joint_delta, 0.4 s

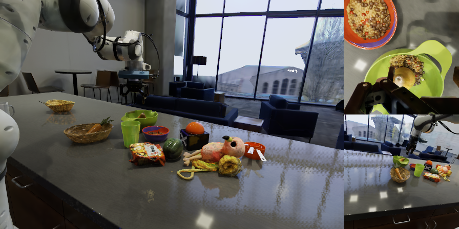R joints 1 28 12 -85 -5 117 -16, 703 131 172, 7 4 -100, -49 87 -1, 83. Camera -123 -466 387, 88 41 -26, 43 -90 4

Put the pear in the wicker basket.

R524610498666467457443501
